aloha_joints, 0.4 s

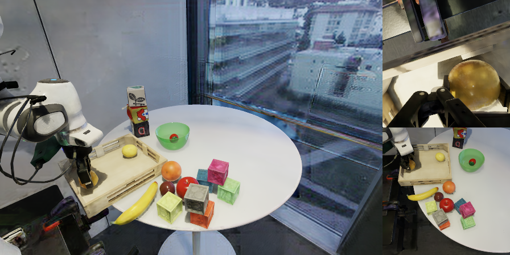R joints 13 -1 12 -172 2 172 43, 279 127 30, 0 0 -100, 32 95 0, 58. Camera 182 -487 510, 60 63 -48, 72 -69 -1
[0.222, -0.014, 0.218, -3.006, 0.030, 3.004, 0.756, 0.66]

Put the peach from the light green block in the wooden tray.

[0.195, 0.001, 0.232, -2.982, -0.020, 2.988, 0.804, 0.89]
